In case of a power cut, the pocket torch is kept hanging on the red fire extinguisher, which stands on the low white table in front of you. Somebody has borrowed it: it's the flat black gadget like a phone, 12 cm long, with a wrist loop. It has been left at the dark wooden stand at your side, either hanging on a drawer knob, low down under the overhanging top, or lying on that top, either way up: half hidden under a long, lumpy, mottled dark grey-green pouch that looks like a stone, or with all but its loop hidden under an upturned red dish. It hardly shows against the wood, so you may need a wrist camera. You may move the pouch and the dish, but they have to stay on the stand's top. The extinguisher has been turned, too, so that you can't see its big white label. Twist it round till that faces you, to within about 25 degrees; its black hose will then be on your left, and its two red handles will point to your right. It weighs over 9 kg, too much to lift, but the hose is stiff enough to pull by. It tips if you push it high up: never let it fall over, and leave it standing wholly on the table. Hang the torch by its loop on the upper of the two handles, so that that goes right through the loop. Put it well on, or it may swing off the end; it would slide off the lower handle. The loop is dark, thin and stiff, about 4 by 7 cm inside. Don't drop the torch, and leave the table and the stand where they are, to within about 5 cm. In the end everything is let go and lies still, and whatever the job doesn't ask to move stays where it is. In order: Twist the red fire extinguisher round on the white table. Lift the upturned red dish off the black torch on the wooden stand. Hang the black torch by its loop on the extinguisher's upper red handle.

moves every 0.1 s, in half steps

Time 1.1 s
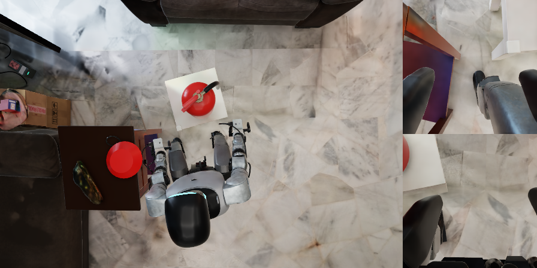C593 R545804251518580557596474506078e532726206 L434814225483585550598509518078e447731188

R493486509501492498500 L498478499515500498500
R485474517503484497500 L496456501532500497500
R476458533505478495495 L495430519547502497495
R471452544507476496495 L493420533551504498495
R471454536505476495493 L495420524551504498494
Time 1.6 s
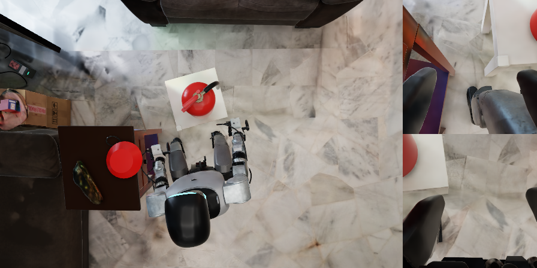C593 R541799254513579560594471517073e533727197 L434805224487572568598501518073e450732173

R474456534506474493500 L498422516549504495500
R476454533504472493494 L499420512547504495494
R478450533505472491500 L502418507546504492495
R476446535507472491494 L509414505546506490494
R473444536507470491500 L517412505545508488500
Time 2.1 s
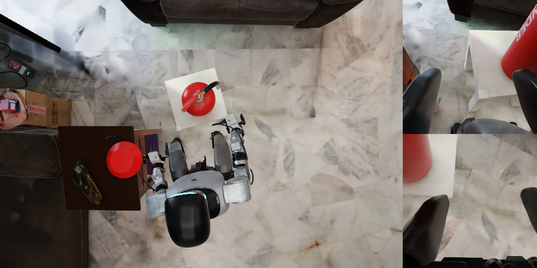C593 R535789260503577564588467535064e535727195 L437788226495545589599488511065e452730165

R471438537507466491493 L524406503542508485493
R468434541507464490495 L529402502539510480494
R463428543507460490492 L530400504532510474491
R462424547508460488494 L531402507528512466494
R462424545509460490492 L523408513519510462493
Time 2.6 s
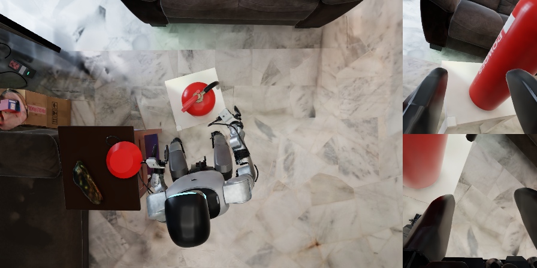C593 R527776269490575566572460557053e540725198 L443768226508522597595468500053e455726156

R463428542509462490495 L516414517512510458495
R468434539507466491500 L512424522504506455500
R470438539507468491500 L514432525500506454500
R473442536507472491500 L516440532496504455500
R476444533508472492500 L519444536494502455500
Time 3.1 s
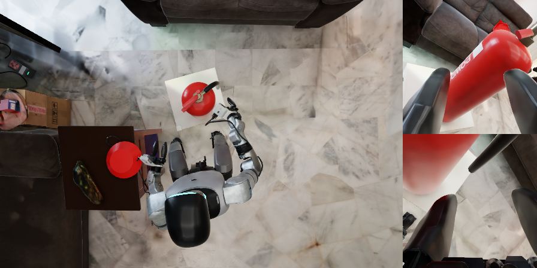C593 R520764276477574564552454572050e544722206 L447753232518516597579439495050e452723151

R479446531508474494500 L527446543492500454500
R480446534508476494500 L532446549494500455500
R478448533508478494500 L541448553494500457500
R481450530508478494500 L545452554493498459500
R492462523507486496500 L535464537496500472500
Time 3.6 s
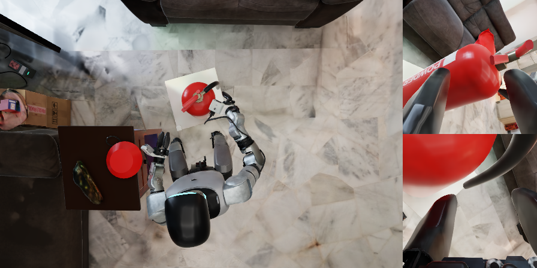C593 R514755281468573561536450579050e546718213 L454744243521515596556417501050e452726155

R492464523507488498500 L538468536495500474500
R491462524507486498500 L542466543494498469500
R495464524507488498500 L537468538497498474500
R494466521505490497500 L540468536496498476500
R492464523505490497500 L541468539496498476500
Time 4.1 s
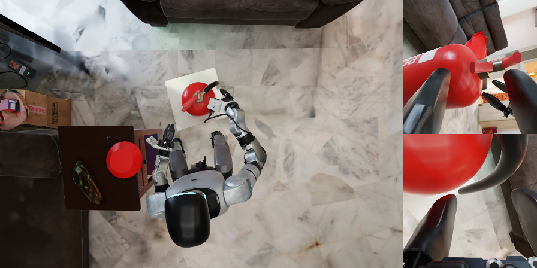C593 R512751284465573558528449581050e547716217 L460740251522516596542409506050e456729162

R496470522504492499500e501488517 L532472528499500481500e514508525
R500478515504496499500 L521484514499500489500
R503482513e503494505 L511490505e493500502
R503478513506502502500e503496505 L505490504e485500500
R499474516506498502500 L517482513502500492500
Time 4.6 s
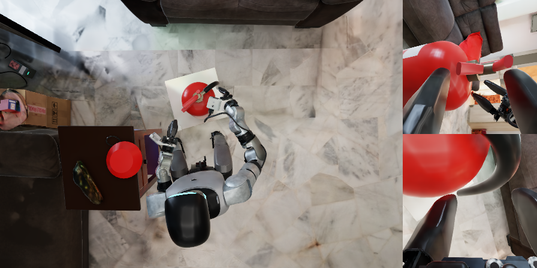C593 R511750285463574557523448582050e547714219 L464737255522516596534406508050e457730165

R499474516506498502500e502492509 L515484513503500490500e499504512
R497472518506496502500 L520482518501500488500
R500478515e502494507 L514488510500500492500e499502510
R499476516506498502500 L515484515500498492500
R502476515506500502500 L512488510500500494500
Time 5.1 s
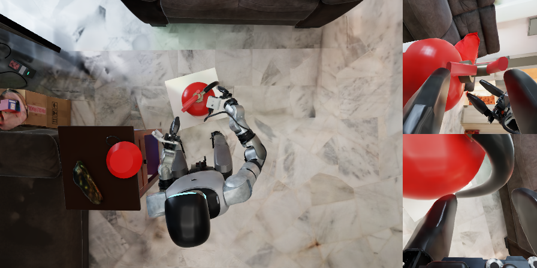C593 R510748286462573556521448583050e547713220 L467735258522515596528404509050e457731168

R503478513e502494507 L507488506e496502505
R503478513506500502500 L510488507502500494500
R500476515e500494506 L510488507e494502507
R499474516506498502500 L512486510502500494500
R502476515e500494506 L511488505e492502506
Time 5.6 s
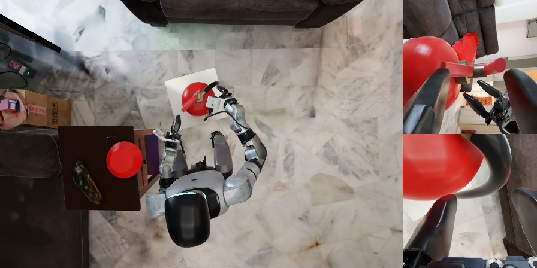C593 R510747286461574555519448583050e547713220 L469734260521515596525404510050e457732170

R502476515 L510488507502500494500
R502476515506500502500 L512486508
R502476515506500502500e500494506 L507488506e496502507
R501476517508500502500 L509488507501500496500
R503476518508500500500 L510488507502500494500
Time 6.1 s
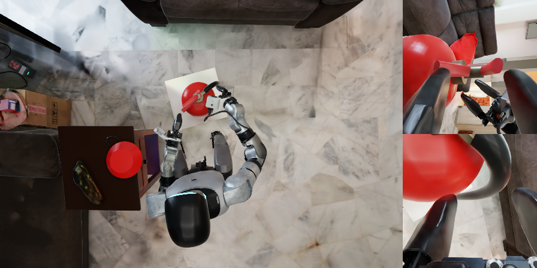C593 R509747286460574554517448584050e546713221 L470733261521515596523403511050e456732171

R503476518506502500500e502494507 L507490506e498502506
R503474518506502500500 L509488507502500494500
R504476516 L510486507
R506478514506500502500 L509488505
R504478514506500502500 L506490502
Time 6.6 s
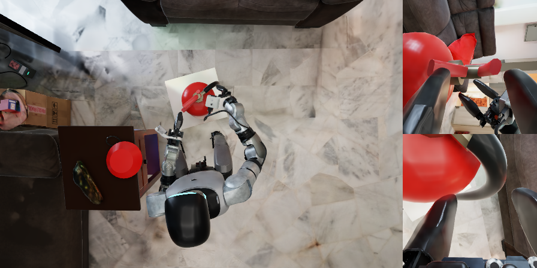C593 R509746287460574555516447583050e546712222 L471733262521516596520403511050e457732172

R504480514506502502500 L504490501
R504480514506502502500 L504490501
R504480514506502502500 L504490501
R503482511 L504490501
R502488507 L501490502
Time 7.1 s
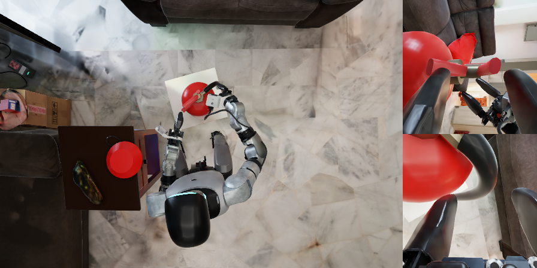C593 R509744288460572556517446582050e546712222 L472732262522515596520403511050e457732173

R501494502 L500492500
L500494500
hold
hold
hold
R488520521500500500493 L514498523500510500500
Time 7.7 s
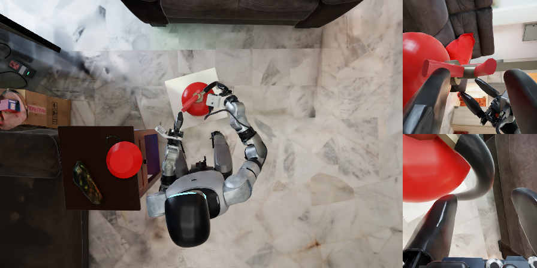C593 R509744288460572557517445582050e547712222 L472731263521514597520402510050e457732173

R476542541500500500493 L530496548501518502500
R469564550498500499491 L538502563499524504495
R472574546497500497494 L534510562496524505495
R484552529499500496470 L521512537495516503460
R498526514501500496472 L504514516494508500460
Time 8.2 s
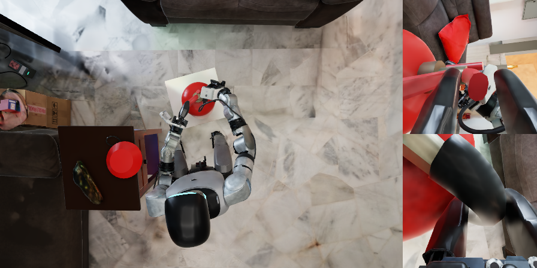C593 R503754297459573554517448583027e535710230 L480729274537513592523403505023e454732187

R502502509507500498483 L495510503496500499469
R502500509505502497485 L495504503500500500486
R502500509505502497485 L495502503500498500486
R502500507505502497485 L495502503498498499486
R509504505503504497490 L485494508502496499490
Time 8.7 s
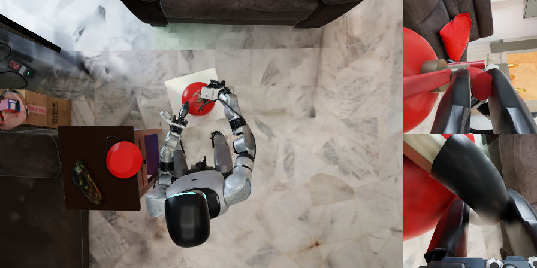C593 R503754297458573554516447583027e535710230 L480730274537514592524403505015e454732188

R516508502502506494490 L478484512507492498490
R523512500500508494490 L468472518509488496490
R532516499496508491490 L459462522513482497490
R540520491494514492490 L448450529516480494490
R547524482492522492490 L440438537521480491490
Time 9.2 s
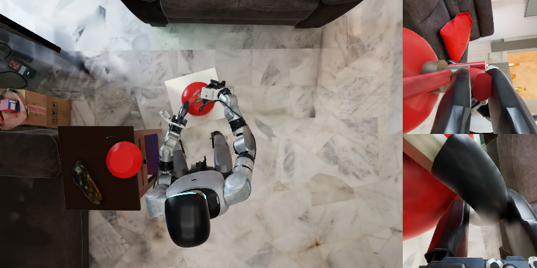C593 R503754297459571557518445582026e536711229 L479730275538515592524403506015e453732188

R544522475491528493490 L442438537522482490490
R541522472489530495490 L451436534522488490490
R536522469489530495490 L457436534522490490490
R531522465488530497490 L460434532522492490490
R525522463488528499490 L462434533522490490490
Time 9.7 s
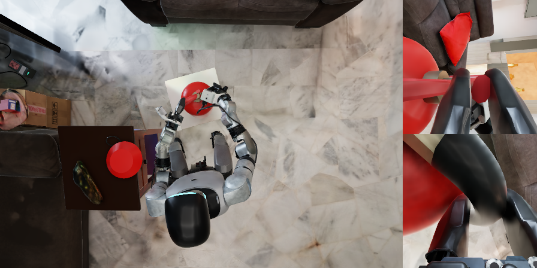C593 R506754293469571563532446577025e537715224 L476730278539515591522403506015e451731192

R518522459487526501490 L465434534522492490490
R510522457487526503490 L467430534522492488490
R504520455489524503490 L471426536520494487490
R494520455488518507490 L476424535520496487490
R486520453488512511490 L478420535522496488490
